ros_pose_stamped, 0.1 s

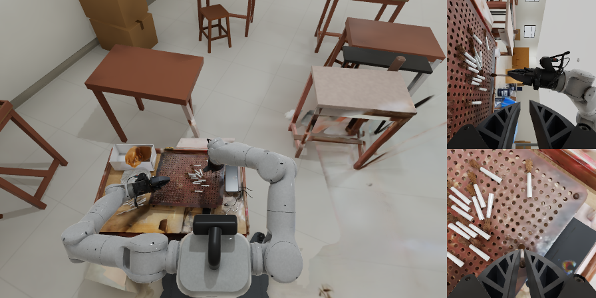R 478 12 137, 15 8 -99, 54 -84 1, 6. L 400 252 180, 37 -93 0, 2 1 100, 21. Camera -129 -11 1255, 56 -1 -83, 1 -100 2
right_pose: {position: {x: 0.4776, y: 0.0125, z: 0.1365}, orientation: {x: -0.957, y: -0.278, z: -0.082, w: 0.020}}
right_gripper: {position: 0.0057}
left_pose: {position: {x: 0.4002, y: 0.2518, z: 0.1804}, orientation: {x: 0.693, y: 0.139, z: 0.124, w: 0.697}}
left_gripper: {position: 0.0210}

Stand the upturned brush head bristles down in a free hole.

right_pose: {position: {x: 0.4772, y: 0.0130, z: 0.1302}, orientation: {x: -0.957, y: -0.279, z: -0.081, w: 0.021}}
right_gripper: {position: 0.0000}
left_pose: {position: {x: 0.4004, y: 0.2519, z: 0.1805}, orientation: {x: 0.693, y: 0.139, z: 0.124, w: 0.697}}
left_gripper: {position: 0.0220}
